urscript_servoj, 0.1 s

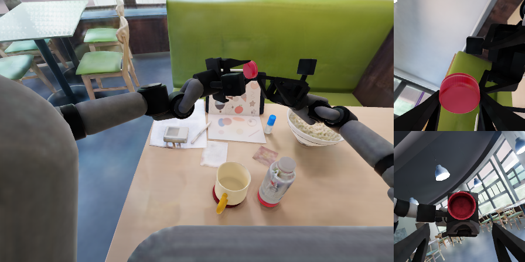R joints -16 41 -14 -90 78 22 -90, 516 -128 293, -6 82 57, 85 34 -40, 67. L joints -44 47 -57 -112 -11 -18 5, 511 -63 321, 41 -91 7, -36 -23 -90, 41. Torso joints 579. Base. Camera 64 60 565, 70 0 -72, 0 -100 0
servoj([-0.2769, 0.7165, -0.2503, -1.5721, 1.3695, 0.3856, -1.5622]) # right
rq_move(66) # right
servoj([-0.7760, 0.8129, -1.0000, -1.9497, -0.1899, -0.3195, 0.0930]) # left
rq_move(139) # left
set_torso([0.579])
set_base([0.000, 0.000, 0.0000])

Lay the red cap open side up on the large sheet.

servoj([-0.2769, 0.7165, -0.2514, -1.5721, 1.3695, 0.3871, -1.5622]) # right
rq_move(62) # right
servoj([-0.7746, 0.8122, -0.9999, -1.9558, -0.1901, -0.3195, 0.0906]) # left
rq_move(255) # left
set_base([0.000, 0.000, -0.0003])
